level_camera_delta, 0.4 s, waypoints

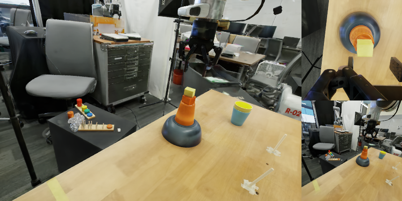R 172 163 565, 1 100 0, 85 -1 -52, 64. Camera 435, 5 46 89, 99 -10 0

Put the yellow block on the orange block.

R499500501500500500501
